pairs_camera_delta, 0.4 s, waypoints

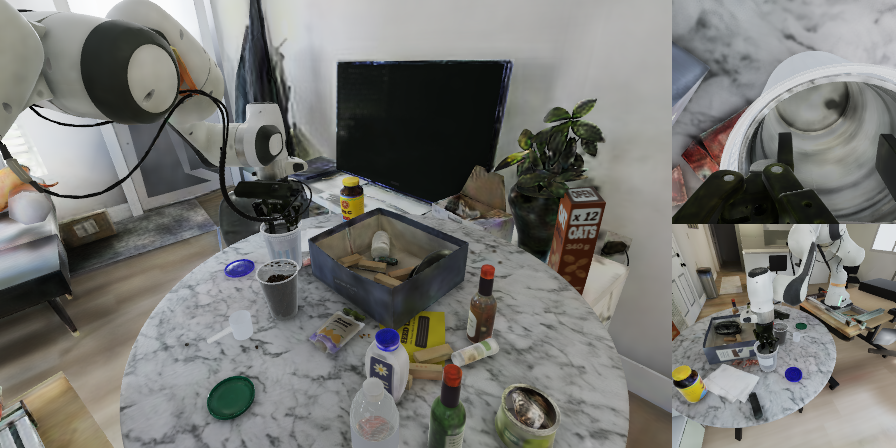R -151 25 979, 7 89 46, -96 -7 28, 50. Camera 574, -7 -89 -46

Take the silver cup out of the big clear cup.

position x=+1 y=+8 z=+6 rotation rx=+0.3 ry=+1.5 rz=+0.4 grip=+1
